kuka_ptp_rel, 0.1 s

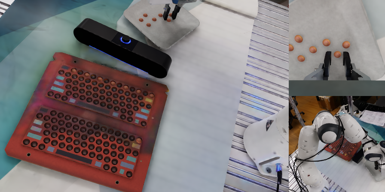R joints -22 25 -15 -131 14 155 49, 409 -335 26, 0 0 -100, -81 -59 0, 24. Camera 385 415 733, 1 -50 -87, -93 -31 18

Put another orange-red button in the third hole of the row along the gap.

PTP_REL {A1 -0.08, A2 0.22, A3 0.10, A4 0.02, A5 0.11, A6 0.20, A7 -0.10}
GRIP(22.5)
